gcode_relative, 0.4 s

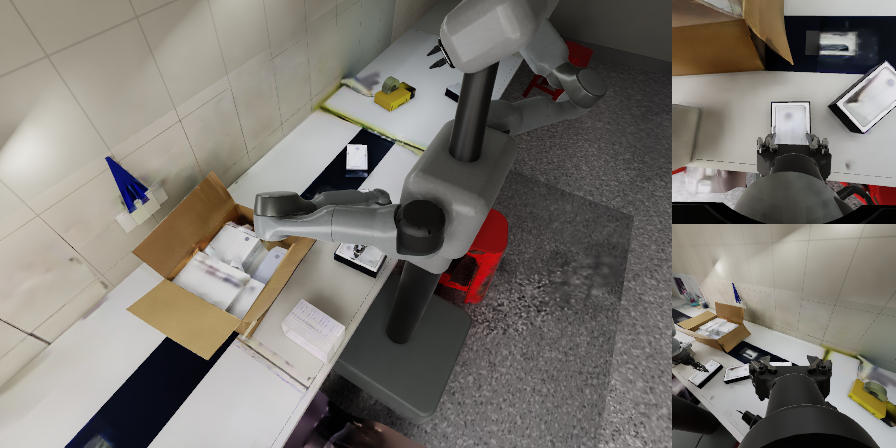R 305 -571 503, 72 38 -58, 49 -87 2, 89. L 224 33 64, 17 1 -99, 7 -100 0, 74. Camera -89 692 1163, 33 -51 -79, -84 -54 0

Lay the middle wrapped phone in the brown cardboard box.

T2 G91 G1 X0.6 Y0.1 Z-7.0 A0.0 B0.0 C0.0 S73.8
